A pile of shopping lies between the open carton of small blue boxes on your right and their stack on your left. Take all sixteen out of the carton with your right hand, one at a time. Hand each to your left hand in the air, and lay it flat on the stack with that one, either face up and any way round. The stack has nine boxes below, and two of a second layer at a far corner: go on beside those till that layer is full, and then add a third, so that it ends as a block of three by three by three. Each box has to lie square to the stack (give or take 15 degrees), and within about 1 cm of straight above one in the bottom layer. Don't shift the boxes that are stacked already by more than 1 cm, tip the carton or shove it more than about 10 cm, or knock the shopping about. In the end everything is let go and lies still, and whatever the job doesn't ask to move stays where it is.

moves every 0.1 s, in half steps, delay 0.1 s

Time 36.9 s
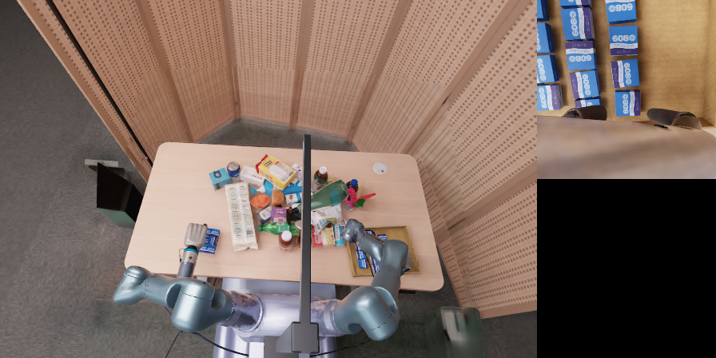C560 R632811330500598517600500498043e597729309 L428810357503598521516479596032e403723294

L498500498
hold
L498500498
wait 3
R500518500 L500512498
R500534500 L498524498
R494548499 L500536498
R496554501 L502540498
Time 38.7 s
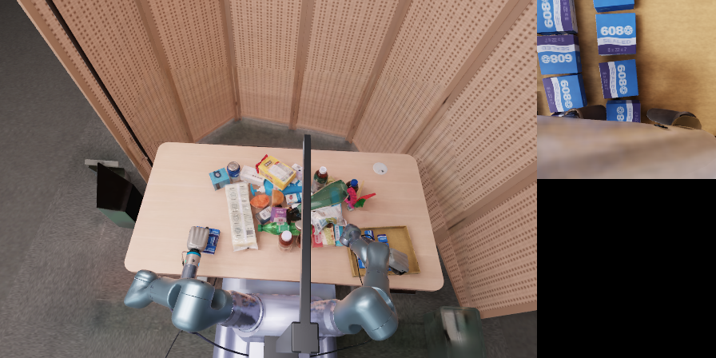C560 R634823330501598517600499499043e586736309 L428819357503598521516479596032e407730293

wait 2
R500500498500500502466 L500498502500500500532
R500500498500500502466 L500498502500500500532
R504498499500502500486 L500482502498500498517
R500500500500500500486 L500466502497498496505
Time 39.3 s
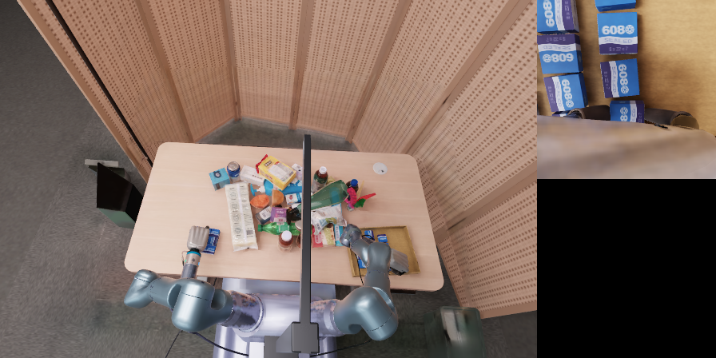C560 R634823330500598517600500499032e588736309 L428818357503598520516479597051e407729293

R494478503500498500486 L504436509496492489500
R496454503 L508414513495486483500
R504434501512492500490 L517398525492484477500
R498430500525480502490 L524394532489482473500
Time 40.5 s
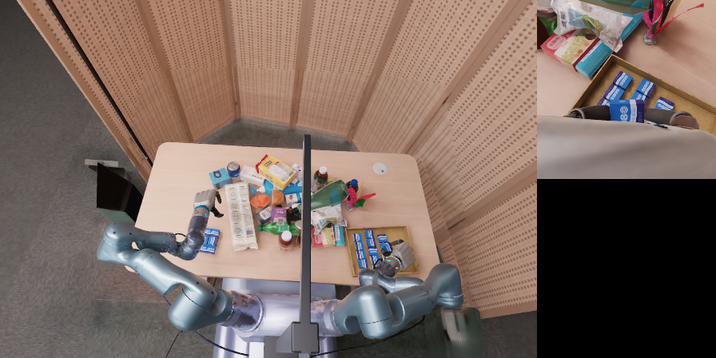C560 R616784339462569561582494557031e622710284 L455768374554584501480511597051e403683312

R415438535539448513490 L592448516478488465500
R409440536539448513490 L592452512478486465500
R401446538537446516490 L592462502477486463500
R398450541536446518490 L589466498477488463500
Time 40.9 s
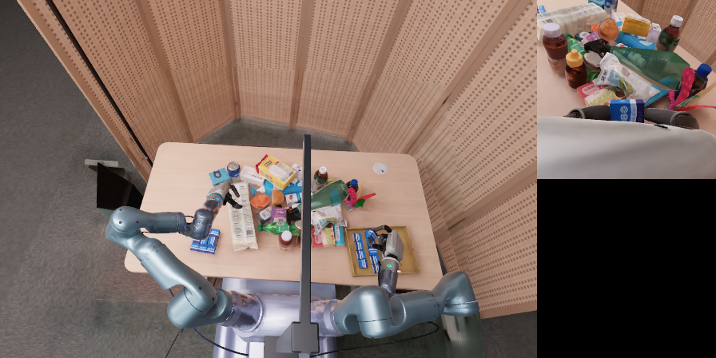C560 R598770347433545559558482580031e625705279 L474759376574567494477533591052e411672318

R390456542534448518490 L586474493473488464500
R380458544534448520490 L586476493473488464500
R372462543535450524490 L585482487474488466500
R372464543535452526490 L584486483472488466500
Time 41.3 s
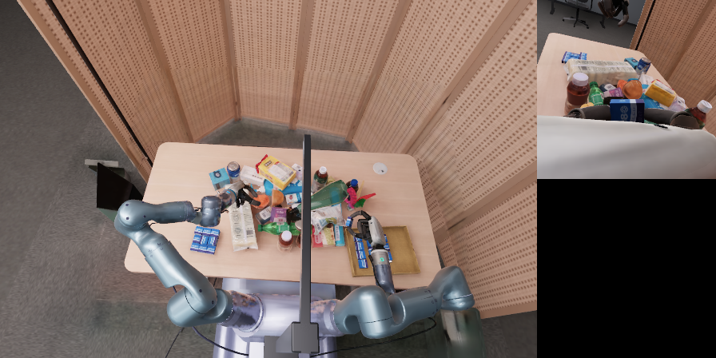C560 R575761356409519538530466589031e623708284 L492753375589545491480555581052e416670322

R367470540534456529490 L582490481471488464500
R367474538532458529490 L580494482471488464500
R373476531528464532490 L578498482472488468500
R383478525526472530490e420582541 L578500482474488470500
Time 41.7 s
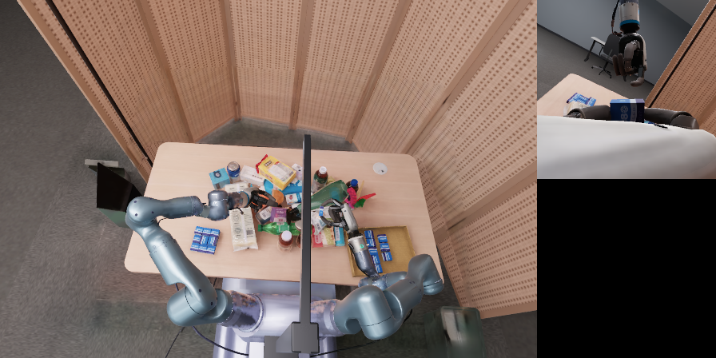C560 R548755364401491509512450586031e613721295 L508752371598520493490574566052e420674326

R401484515518482521490e430564527 L569502486485494482500
R419490510513488514490 L557504490495500497500
R445492508507494507490 L540502495
R462494503 L528502497
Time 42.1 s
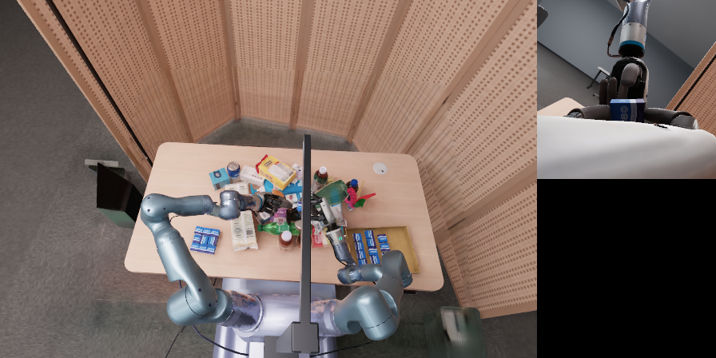C560 R529753368403477494509442581031e600733301 L521752369599509495495581559052e425679331

R484496503 L512504500
R494498501 L504502501
hold
hold
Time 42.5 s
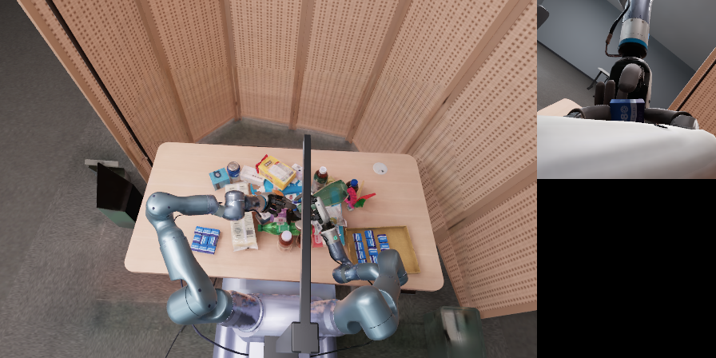C560 R526752368403477494509441581031e598734302 L523752368599510495495580559052e427680332

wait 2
L500502500500500500460
L500500500500500500460
L498500500500500500483
L498500500500500500485
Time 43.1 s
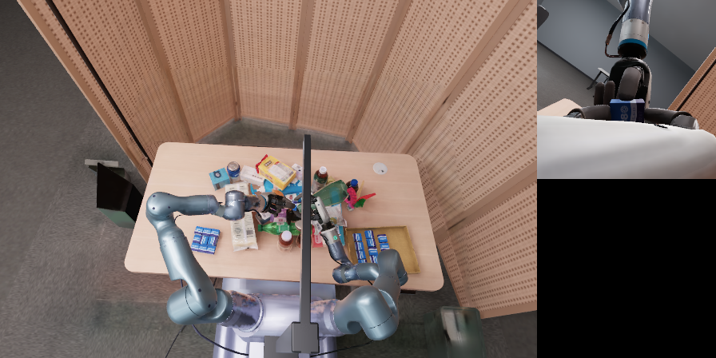C560 R526752368403477494509441580031e598734302 L523752368599510495495580559033e427680332

L500500500500500500485
L500500500500500500485
R502500500500500500524
R502500500500500500524
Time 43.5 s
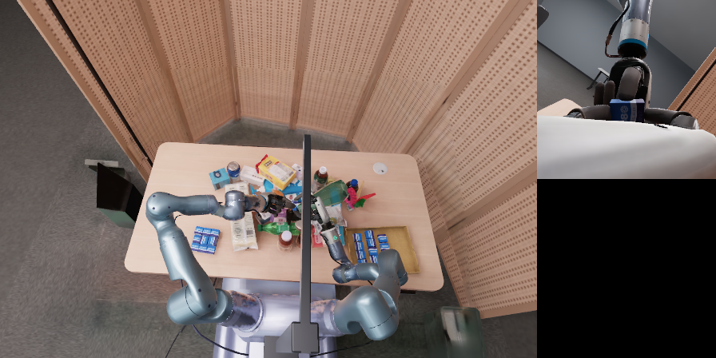C560 R526752368403477494509441581031e598734302 L523752368599510495495580559033e427680332

R500500500500500500512
R500500500500500500505
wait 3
R522502498498504500500 L478498502500500502490
R544504498496506499500 L458498503503502506490
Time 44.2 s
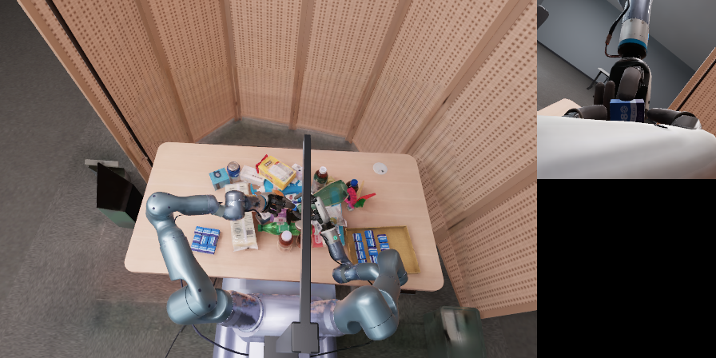C560 R526752368403477494509442581042e599734302 L523752368599510495495580559033e427679332

R582512494484522491500 L424498507510508523490
R610516491473538486500 L404500507516514536490
R627520486465544488500 L390502511521514541490
R629522483463546486500 L388506508522516543490
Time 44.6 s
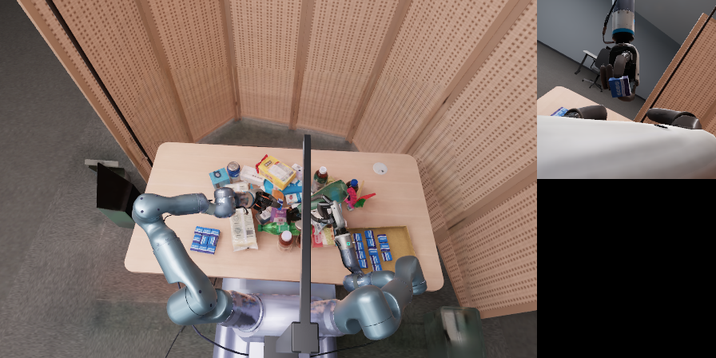C560 R544754366402484516521451585042e609728294 L507752369595529488486573567033e422672327

R629526481461546487500 L381512507522518543490
R628528479461546489500 L381516507522518543490
R626530480462548491500 L381524503524520542490
R622532480462548491500 L380528499523522541490
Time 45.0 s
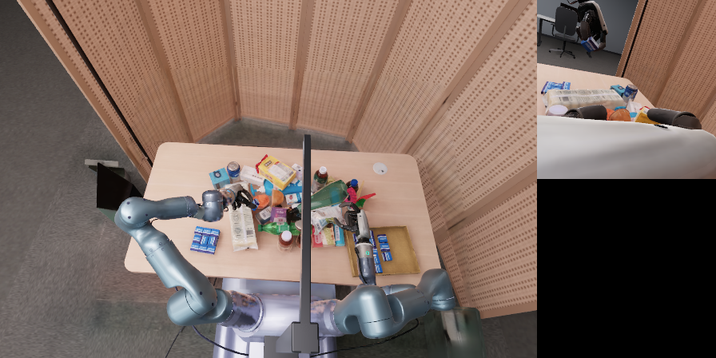C560 R567758363411501545543469585042e620719283 L486754370582555483477557579033e418664321

R618538479460546491500 L377536491523522541490
R616540479459546489500 L378540489523522541490
R612546478459544489500 L379550483525524538490
R606548479460544491500 L381556481525524536490
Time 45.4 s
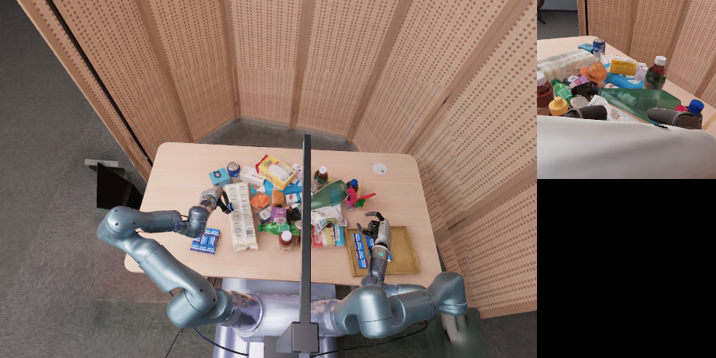C560 R595767358435528570571489570042e623711281 L458762370555582485479531593033e410666313

R600556480460544491500 L385568472524524534490
R594560481458544491500e488506535 L393574468524524534490
R584572483457542489500 L402588463524524532490
R574578485458542491500 L409596465528522530490
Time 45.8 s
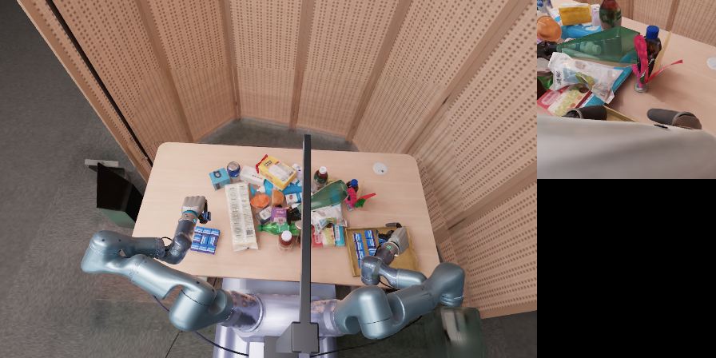C560 R614778355458552574587500549043e622710286 L438773366532594492490511599033e399678304

R558588486456540492500 L423608465527522528490
R549592489458540491500 L437616466527522526490
R527594493460536491500 L463608474524518520490
R513590496462534491500 L482596481521516517490
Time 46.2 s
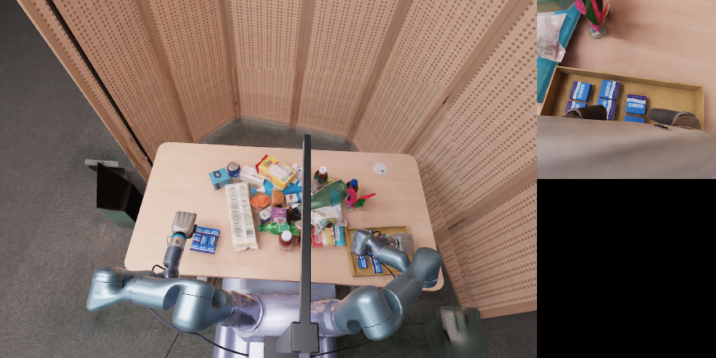C560 R630798351488579560599502517043e611719300 L419797360510599511508488599033e394705287

R498570500475522496500 L499566492516512511490
R492548503488510500500 L503548495509506506490
R498522500496504499500 L506522501
R496508501 L504506499
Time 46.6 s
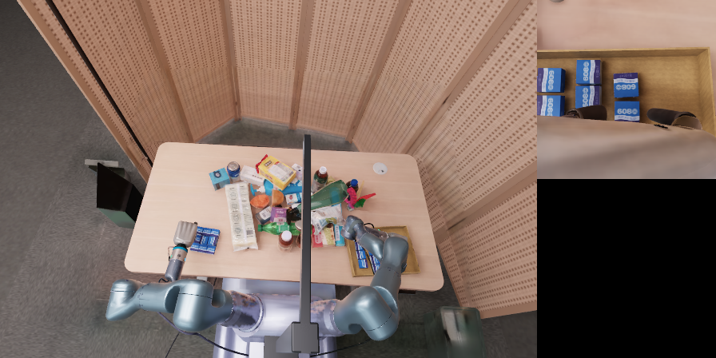C560 R631810351499588547600500503043e597727310 L417809359504598520516480597033e399720284

hold
hold
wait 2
R498516502 L502512500
R498534502 L502524500
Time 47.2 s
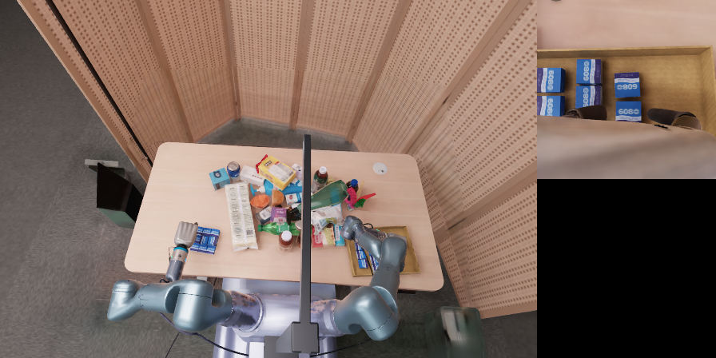C560 R631811351499588547600500502043e595728311 L418810359504598521516479596033e399721284

R496548501 L502536500
R498554500 L504538501
R500540500 L507530503
R500526502 L509520505
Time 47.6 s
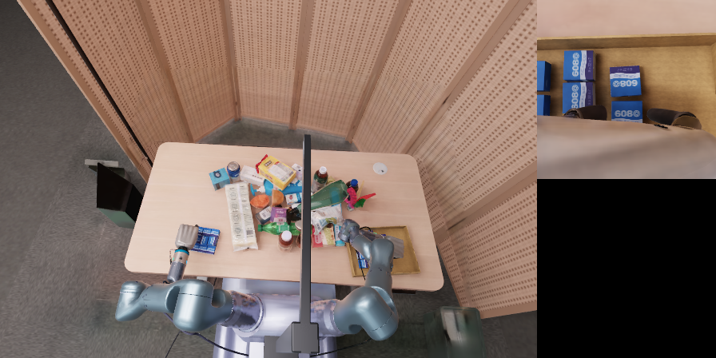C560 R631820351499588547600500502043e589733311 L417817358504598520516479597032e402726284

R504512501 L509510506
R500508500 L509504506
R502504500 L507500505
L503500504
